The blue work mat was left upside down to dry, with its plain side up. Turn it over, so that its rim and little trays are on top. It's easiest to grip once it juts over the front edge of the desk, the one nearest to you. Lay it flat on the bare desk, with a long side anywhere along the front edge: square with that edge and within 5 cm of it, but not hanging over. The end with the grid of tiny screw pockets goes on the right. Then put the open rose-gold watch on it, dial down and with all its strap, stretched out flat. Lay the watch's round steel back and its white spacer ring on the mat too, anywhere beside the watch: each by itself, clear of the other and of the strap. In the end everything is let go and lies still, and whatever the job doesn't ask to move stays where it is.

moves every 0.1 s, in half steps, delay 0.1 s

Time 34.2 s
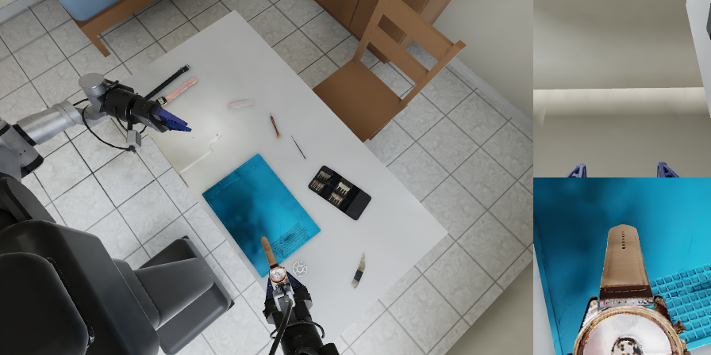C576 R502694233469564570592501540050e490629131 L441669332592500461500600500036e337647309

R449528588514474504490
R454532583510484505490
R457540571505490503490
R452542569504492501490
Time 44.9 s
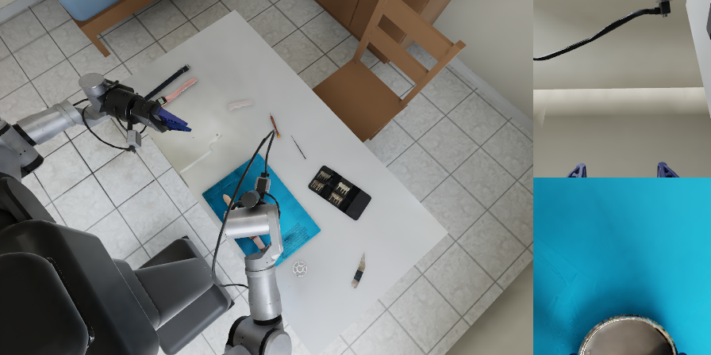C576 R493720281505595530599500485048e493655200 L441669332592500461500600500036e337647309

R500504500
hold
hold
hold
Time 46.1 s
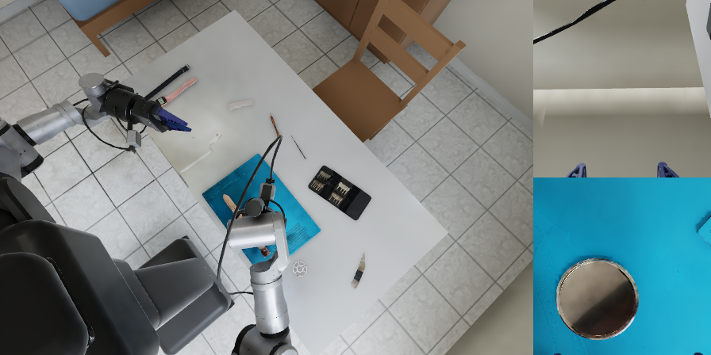C576 R497712273505596529598500482063e497652193 L441669332592500461500600500036e337647309

R557498391500524500500
R556496393500524500500e518478394
R558496393500526500500e514470393
R558496393499524498500
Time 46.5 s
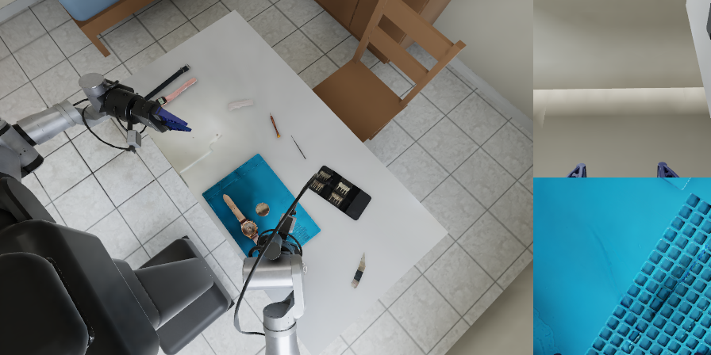C576 R509711251510596528594500465063e500650172 L441669332592500461500600500036e337647309

R551498399500522500500
R548498404500522500500
R538498432500516500500
R525498457500510500500
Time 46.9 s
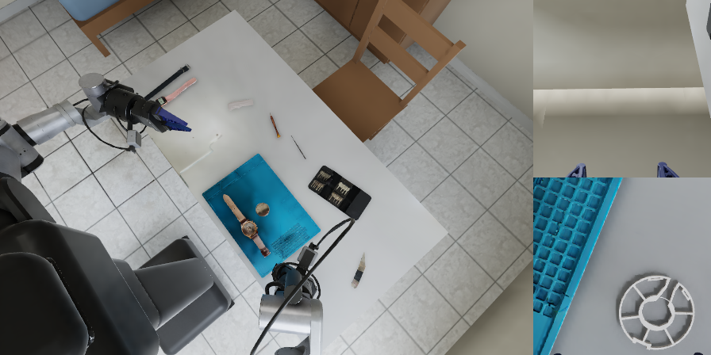C576 R519710231514596525587500451063e500645154 L441669332592500461500600500036e337647309

R511498482
R503498495
hold
hold
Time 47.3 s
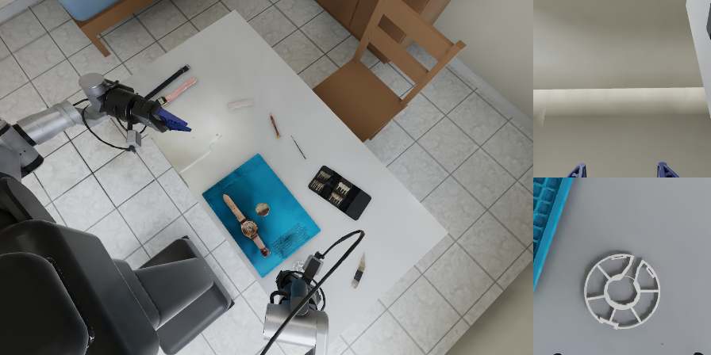C576 R521710227515596525585500448063e499644150 L441669332592500461500600500036e337647309

hold
R504508505
R507516510
R510534520
R514544527
R510540520
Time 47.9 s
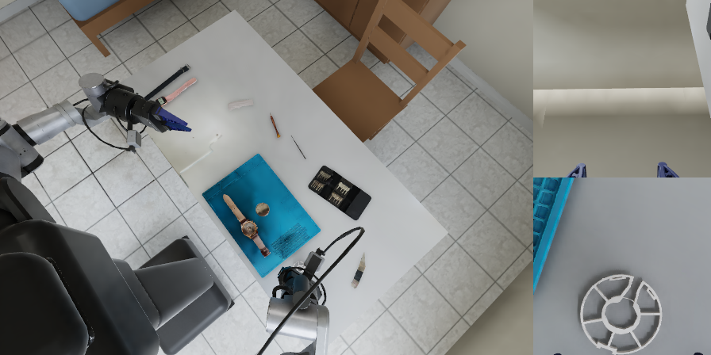C576 R523715230515596525585500448063e498646153 L441669332592500461500600500036e337647309

R507528510
R503520503502500499496
R501516502
R498514499
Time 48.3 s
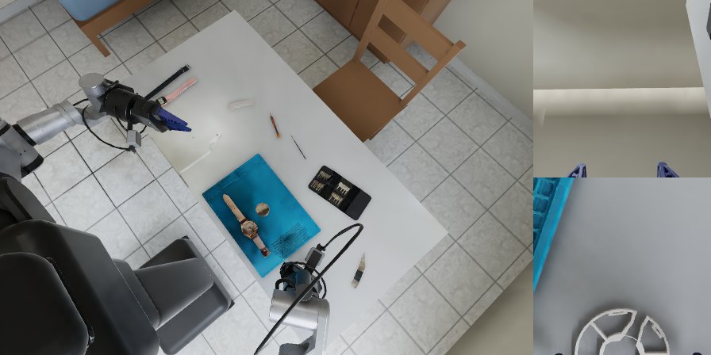C576 R524720232516595526585500448061e498649155 L441669332592500461500600500036e337647309

R498508501
R498506501498500501495
R500504500498500501495
R498502501500500500494
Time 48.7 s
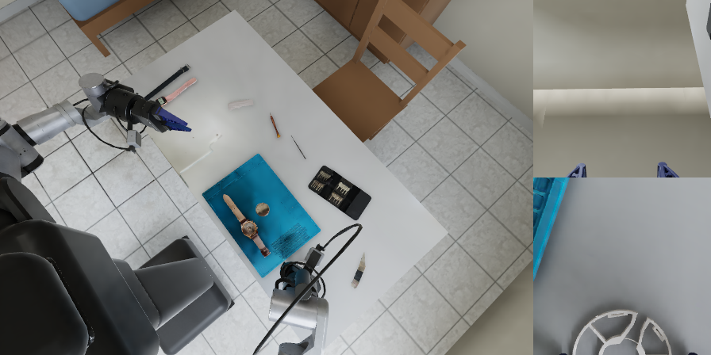C576 R524722232515595526585500448056e497649155 L441669332592500461500600500036e337647309

R499502498500500500494
R499502498500500500494
R499502498500500500494
R499502498500500500494
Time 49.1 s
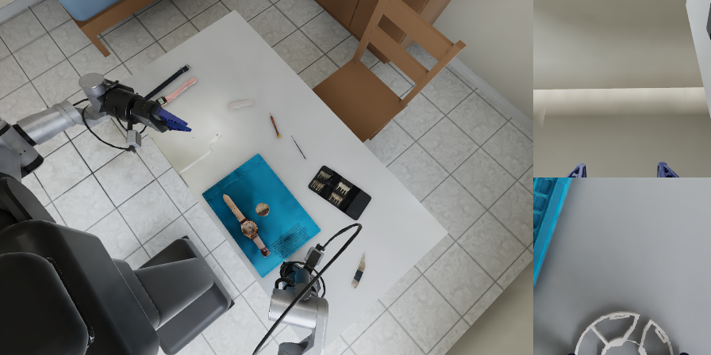C576 R524722232516595526585500448049e497649155 L441669332592500461500600500036e337647309

R499502498500500500494
R499502498498500501494
R499502498498500501494
R499502498500500500494
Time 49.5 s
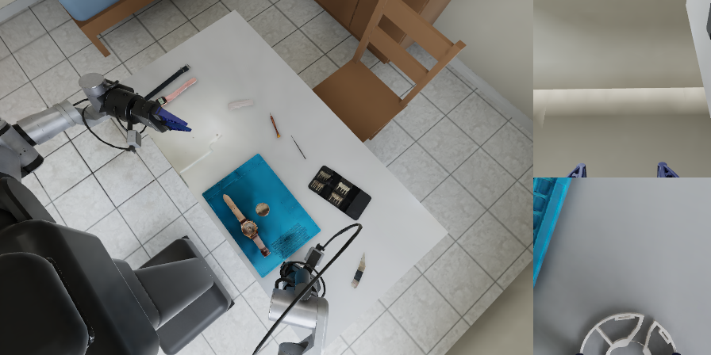C576 R524722232516595526585500448042e497649155 L441669332592500461500600500036e337647309

R499502498500500500495
R499502498500500500495
R499502498500500500507
hold
